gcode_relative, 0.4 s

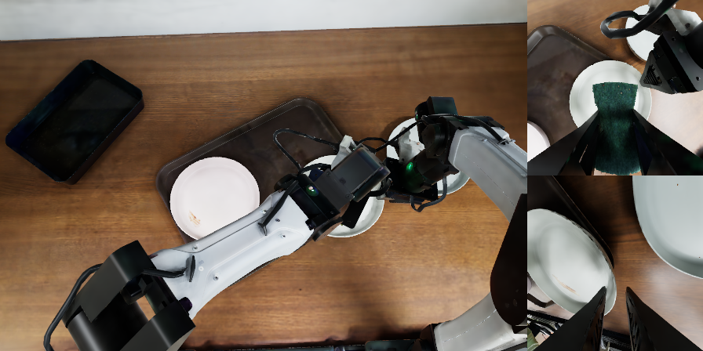R 301 -225 49, -5 23 -97, -18 -96 -22, 26. L 291 -122 115, 40 -35 -85, -51 -85 11, 40. Camera 69 26 789, 36 -1 -93, -4 -100 -1

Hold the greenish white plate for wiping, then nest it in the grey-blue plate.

T1 G91 G1 X0.0 Y0.0 Z-2.3 A0.0 B0.6 C0.0 S12.3
T2 G91 G1 X6.8 Y-4.6 Z-21.8 A0.0 B0.0 C0.0 S36.4
